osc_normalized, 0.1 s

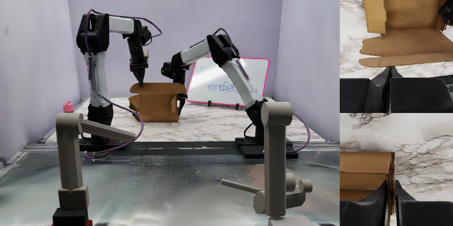R 341 2 38, 19 3 -98, -2 -100 -3, 8. L 277 166 193, 34 -12 -93, -4 -99 12, 0. Camera -1078 50 461, 96 -1 -29, -1 -100 0

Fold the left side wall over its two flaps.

[0.000, 0.000, 0.000, 0.000, 0.000, 0.008, 1.00, 0.003, 0.002, 0.002, 0.000, 0.000, 0.000, 1.00]
